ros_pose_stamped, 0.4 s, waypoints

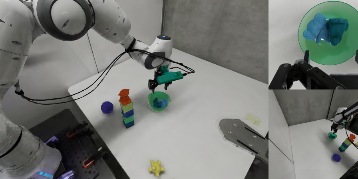R 685 -37 144, 2 -1 -100, -91 42 -2, 82. Camera 180 -409 733, 46 57 -68, 75 -66 -5
pose: {position: {x: 0.6853, y: -0.0368, z: 0.1440}, orientation: {x: -0.538, y: 0.843, z: -0.008, w: 0.005}}
gripper: {position: 0.0816}

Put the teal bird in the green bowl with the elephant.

pose: {position: {x: 0.6652, y: -0.0361, z: 0.1887}, orientation: {x: -0.538, y: 0.843, z: 0.000, w: 0.001}}
gripper: {position: 0.0875}
